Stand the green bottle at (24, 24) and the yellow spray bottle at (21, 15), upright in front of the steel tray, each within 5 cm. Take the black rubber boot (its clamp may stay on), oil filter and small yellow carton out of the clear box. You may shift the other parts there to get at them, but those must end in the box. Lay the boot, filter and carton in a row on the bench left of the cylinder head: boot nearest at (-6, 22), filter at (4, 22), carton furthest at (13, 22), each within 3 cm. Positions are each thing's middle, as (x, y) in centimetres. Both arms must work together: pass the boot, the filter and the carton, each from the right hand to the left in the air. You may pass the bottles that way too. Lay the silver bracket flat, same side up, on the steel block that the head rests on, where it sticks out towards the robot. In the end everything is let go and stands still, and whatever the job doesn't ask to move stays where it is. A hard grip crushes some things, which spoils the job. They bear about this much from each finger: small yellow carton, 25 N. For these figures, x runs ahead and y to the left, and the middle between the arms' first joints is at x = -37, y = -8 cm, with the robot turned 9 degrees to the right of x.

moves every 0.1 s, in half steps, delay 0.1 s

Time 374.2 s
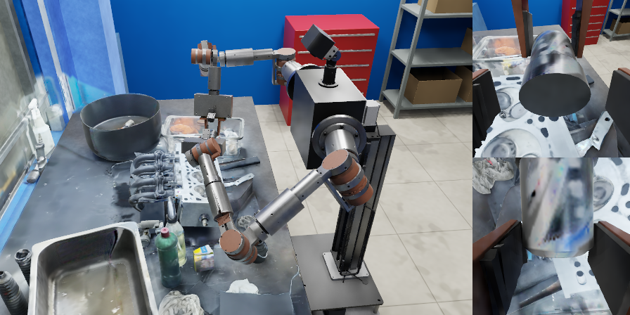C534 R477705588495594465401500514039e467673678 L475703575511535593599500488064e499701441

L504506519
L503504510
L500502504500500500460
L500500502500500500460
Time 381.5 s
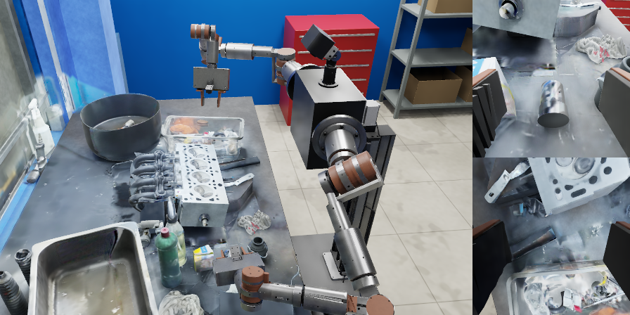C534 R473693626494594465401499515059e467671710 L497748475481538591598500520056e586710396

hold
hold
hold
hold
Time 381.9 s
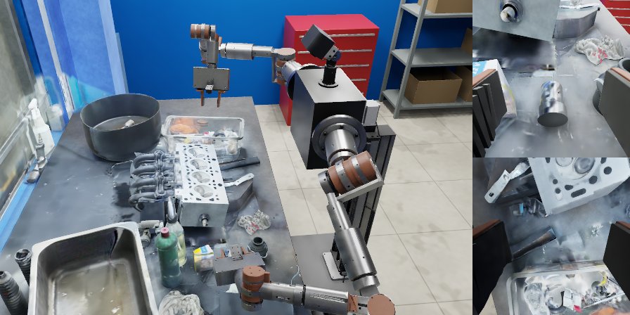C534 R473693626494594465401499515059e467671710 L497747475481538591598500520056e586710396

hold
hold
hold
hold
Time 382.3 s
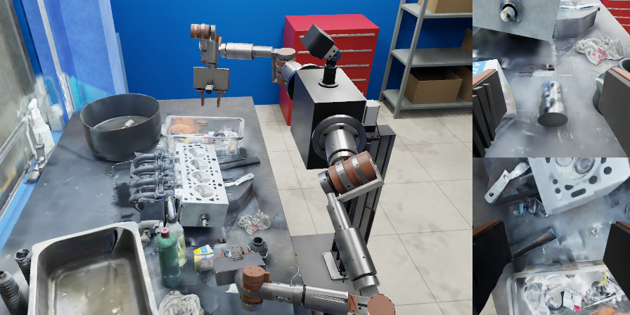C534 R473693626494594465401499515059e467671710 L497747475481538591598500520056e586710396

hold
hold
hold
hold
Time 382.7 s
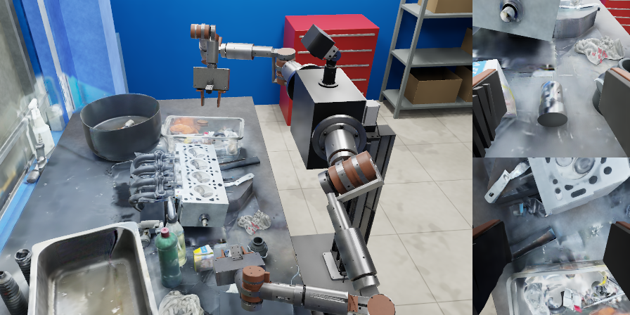C534 R473693626494594465401499515059e467671710 L497747475481538591598499520056e586710396

hold
hold
hold
hold
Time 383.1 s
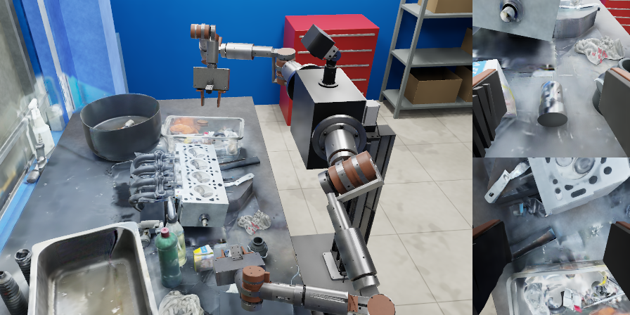C534 R473693626494594465401499515059e467671710 L497747475481538591598499520056e586710396

done
